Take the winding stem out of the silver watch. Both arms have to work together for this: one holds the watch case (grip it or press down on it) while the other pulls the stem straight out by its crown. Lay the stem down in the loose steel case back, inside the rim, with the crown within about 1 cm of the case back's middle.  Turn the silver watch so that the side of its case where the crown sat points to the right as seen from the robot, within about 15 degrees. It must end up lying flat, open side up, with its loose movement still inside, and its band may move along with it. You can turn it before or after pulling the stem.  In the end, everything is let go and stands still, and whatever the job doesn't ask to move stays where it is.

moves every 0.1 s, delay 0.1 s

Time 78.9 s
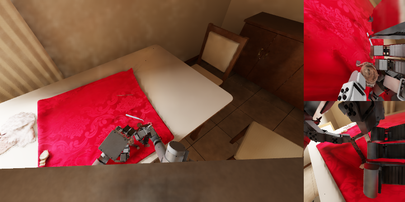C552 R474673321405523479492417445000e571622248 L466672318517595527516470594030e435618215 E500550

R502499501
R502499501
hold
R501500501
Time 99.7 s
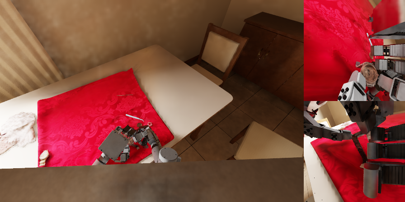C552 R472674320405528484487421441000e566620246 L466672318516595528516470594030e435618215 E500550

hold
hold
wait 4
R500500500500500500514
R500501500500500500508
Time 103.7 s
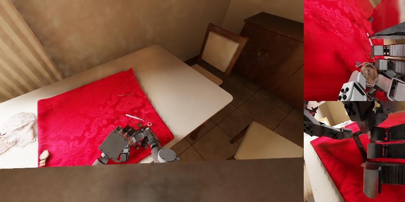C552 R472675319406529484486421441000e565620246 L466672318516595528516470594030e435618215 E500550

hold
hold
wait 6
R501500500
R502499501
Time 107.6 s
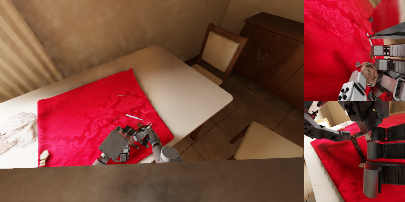C552 R473673321406529484486421441000e567621245 L466672318516595528516470594030e435618215 E500550

R502499502
R501499501
R501499501
R502499502
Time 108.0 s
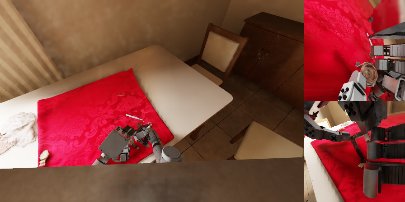C552 R474673321406528484486421441000e567621245 L466672318516595528516470594030e435618215 E500550

R502499502
R502499502
R502500501
R501499501
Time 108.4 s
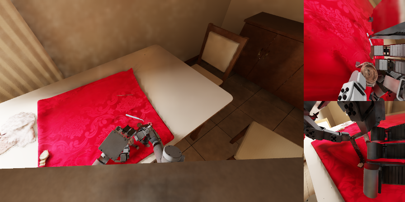C552 R474673321406528484486421441000e568621245 L466672318516595528516470594030e435618215 E500550

R501499502
R502499502
R502499502
hold
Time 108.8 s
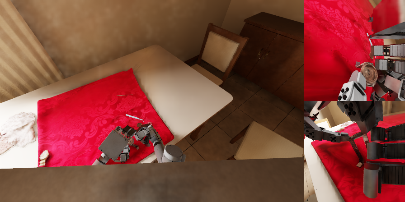C552 R475672322406528484486421441000e569622245 L466672318516595528516470594030e435618215 E500550

hold
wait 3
R506495503
R512490507
R515488512504497497500 L497502498499500501500
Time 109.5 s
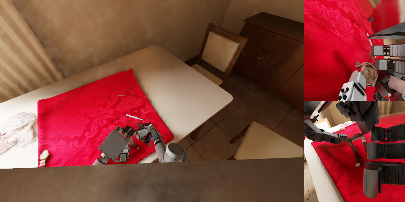C552 R478670324406529484486421441000e571622246 L466672318516595528516470594030e435618215 E500550

R516487516508494493500 L493504496498500503500
R507494516514489487500 L489507494497500504500
R498502514519485483500 L486509492497500505500
R494504514521483481500e501497517 L485509491497500506500
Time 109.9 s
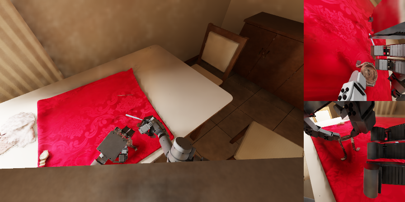C552 R481668330415548477484437424000e576623252 L462674316512596525517474595030e434618213 E500550

R494505514522482480500e498496515 L486509491496500506500
R492505514522482480500 L485509492496500505500
R493505514523482479500 L484509492496500505500
R493505514523482479500 L484508492497500506500
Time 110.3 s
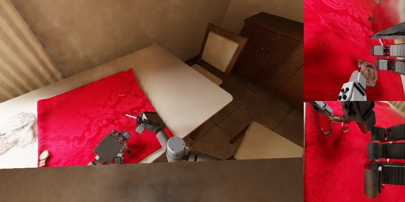C552 R477670336441578479494470405000e575621260 L456677312504598519519481596030e432618209 E500550

R493505514522482479500e494491517 L485508493497500506500
R493505514522482480500e491490515 L485508493497500505500
R492505514522482480500 L483508493497500505500
R493504515522483479500 L483509494496500505500
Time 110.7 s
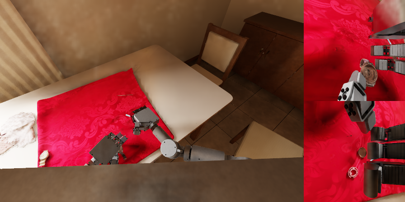C552 R475673342471596497517502402000e572616270 L449681309496599514520487597030e430618206 E500550

R493504514522483480500 L483508495497500506500
R494504511519485484500 L486507495498500505500
R495502511517487485500e472472514 L487506495497500504500
R495500510514489487500e481485507 L490505496498500503500
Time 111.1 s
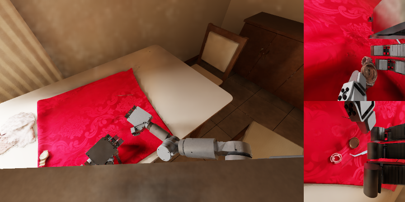C552 R473676346495598520542521412000e566608278 L443684307490599509521493598030e428618204 E500550

R494499508512490490500 L493504498499500503500
R497502504508493493500 L497503499
R498503503505496495500 L499502499
R499501502503498497500
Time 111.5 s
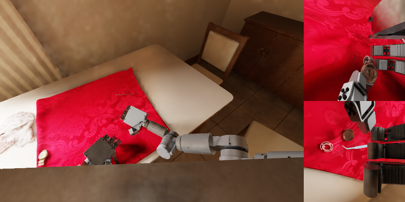C552 R473672352502594533553527420000e564602283 L443681309487599508521495598030e429616205 E500550

hold
hold
hold
hold
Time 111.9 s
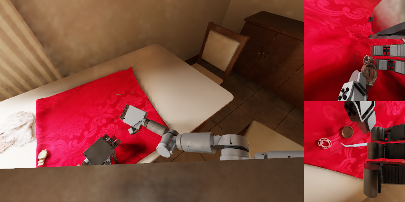C552 R472670353503594535554528421000e565602284 L443680309487599508521495598030e429616205 E500550

hold
hold
hold
hold
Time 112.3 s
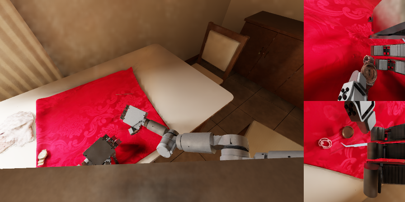C552 R472670353503594535554528421000e565602284 L443680309487599508521495598030e429616205 E500550

hold
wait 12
R503504501 L502501498
R506507502 L503502497
R504505501 L502502497
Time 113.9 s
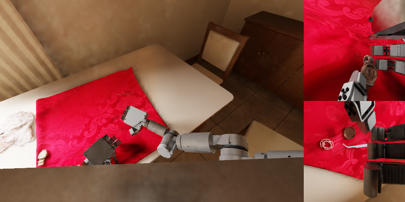C552 R474673352504594534554527420000e564601284 L443680309487599509521494598030e429616205 E500550

R504505501 L502502497500501500500
R505506502 L502501496
R505506502 L502501496
R505506501 L502502496
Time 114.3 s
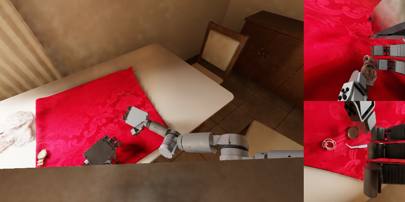C552 R473677350503594534554527420000e562605281 L441683304487599509522494597030e427619200 E500550

R504505501e501505497 L502501496
R502503501 L502501498
R502503501 L502501498
R502504501 L501501497
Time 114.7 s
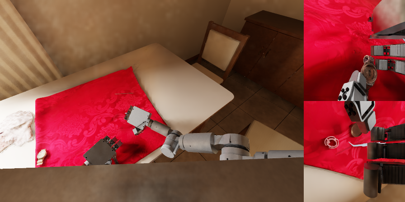C552 R474678350503594534554527420000e563606281 L442682303487599509522494597030e427618199 E500550

R502505501 L501501497
R502504501 L501501498
R502503501 L501501498
R502503501 L501501498
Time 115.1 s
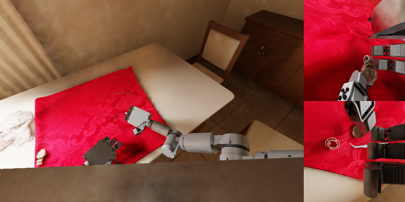C552 R475678350503594534554527420000e563605281 L442681302487599509522494597030e428617198 E500550

R502503501 L501502498
R502503501 L501501498
R502503500 L501501498
R501502500 L501501498
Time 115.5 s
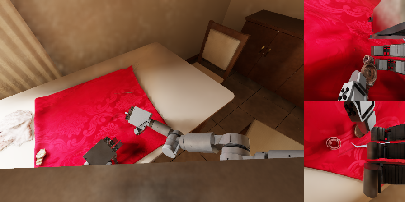C552 R477682353503594534555527421000e565609284 L444684304487599509522494597030e430620199 E500550

R501503501 L501501499
R500502501
R501502501 L501501499
R501502500 L501501498
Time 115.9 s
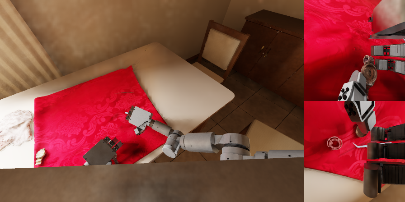C552 R477682353503594534555527421000e565609284 L445683304487599509522494597030e431620199 E500550

R501502500 L500501498
R501503501 L501501499
R501503501 L501501499
R501503501 L501501498
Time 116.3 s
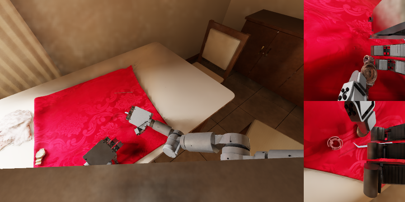C552 R478682353503594534555527421000e565609284 L445683303487599509522494597030e431619198 E500550

R501502501 L501500498
hold
hold
hold
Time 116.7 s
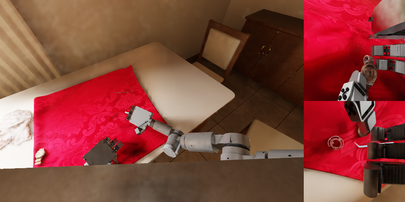C552 R478682354503594534555527421000e565609284 L445682303487599509522494597030e431619198 E500550

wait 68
R500501501
R500502501
R500503501
R499502501
R499502501
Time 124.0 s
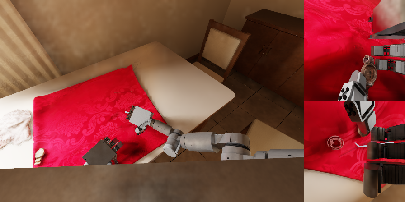C551 R477677351503594534554527421000e564604281 L445676300487599509522494597030e430613195 E500550

R500503501
R500503502
R500502501
R500502501
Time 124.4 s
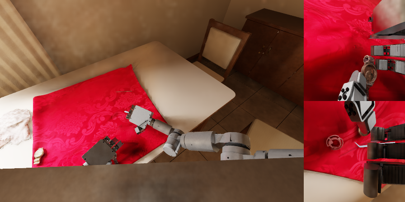C551 R477676352503594534554528421000e564603282 L445675300487599509522494597030e430613194 E500550

R499502502
R499502502
R500502501
R500503500
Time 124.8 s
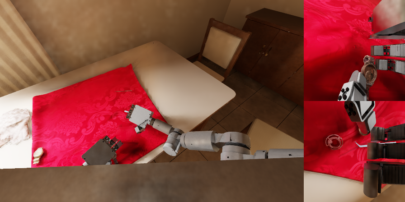C552 R478679357503594535554528421000e565606286 L446677305487599509522494597030e431616199 E500550

R500503500
R500502500
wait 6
R500500500500500500514
R500500500500500500508
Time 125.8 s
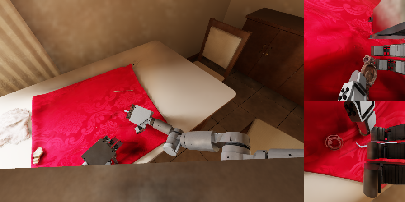C552 R478679357503594534554528421003e565606287 L446676305487599509522494597030e431616198 E500550

hold
hold
hold
hold
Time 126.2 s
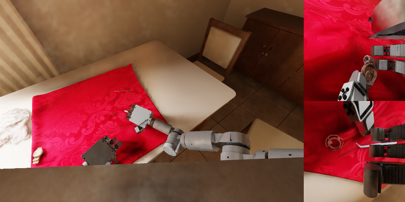C552 R478679357503594534554528421005e565606287 L446676305487599509522494597030e431616198 E500550

hold
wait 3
R500499500500500500506
R500498500500500500506
R500496500500500500506e482481504
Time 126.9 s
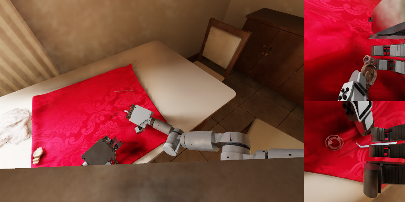C552 R478678357503594534554528421009e564605287 L446676304487599509522494597030e431616198 E500550

R500496500e479477505
R501498501
hold
hold
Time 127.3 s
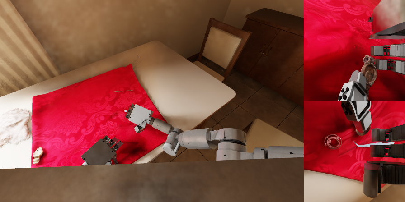C552 R478677357503594535555528421012e559600287 L446676304487599509522494597030e431616198 E500550

hold
hold
R500495500 L498496501501500502500
R500495500 L498496501
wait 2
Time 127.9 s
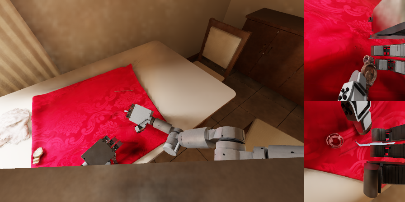C552 R478677357503594534555527421013e558598288 L445676304486599509522494597030e431615198 E500550

hold
hold
hold
hold
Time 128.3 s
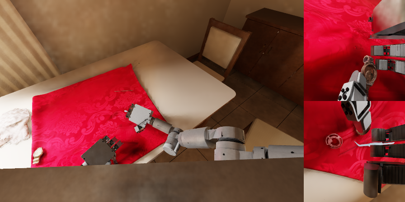C552 R478677357503594534555527421013e557598287 L445676304486599509522494597030e431615198 E500550

hold
hold
hold
hold
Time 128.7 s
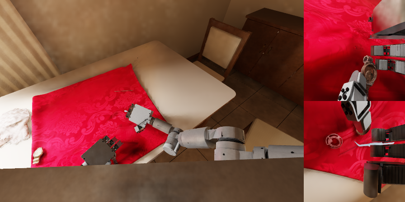C552 R478677357503594534555527421013e557597287 L445676304486599509522494597030e431615198 E500550

hold
R501493500e499491500 L500492500e501492500
R500486500e499484500 L500485500e501485500
R500482500e500482500 L500482500e500482500
R500482500e500482500 L500483500e500481500
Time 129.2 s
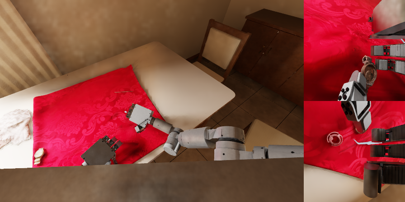C551 R477672352503594534555527421013e556593283 L444671300485599509522494598030e431610193 E500550

R500482500e500482500 L500482500e500482500
R500482500e500482500 L501482500e500482499
R500482500e500482500 L500483500e500482500
R500483499e500482500 L500483500e500482500
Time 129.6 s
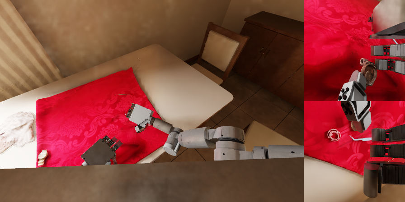C552 R480670356503594534554527421013e558592287 L446669304486599509522495597030e433609197 E500550

R500488500e500487500 L501487500e500487499
R500494500e500494500 L500494500e500494499
R499498500e500499499 Le500498500
Re501501498 Le500498500
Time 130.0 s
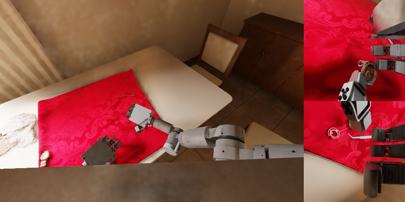C552 R476671352504594534554527420013e554592283 L442671301485598509523494597030e427610194 E500550

Re501501498 Le500498500
Re501500498 Le499498500
hold
hold
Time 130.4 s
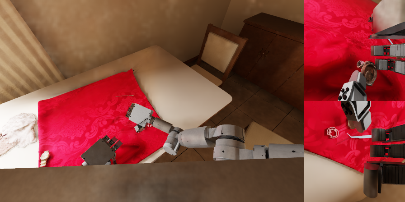C552 R476671353504594535554527420013e554592283 L442671301485598509523494597030e427610194 E500550

hold
hold
hold
hold
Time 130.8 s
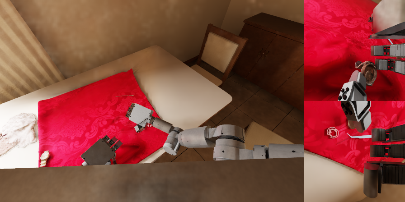C552 R476671353504594535554527420013e554592283 L442671301485598509523494597030e427610194 E500550

hold
hold
hold
hold
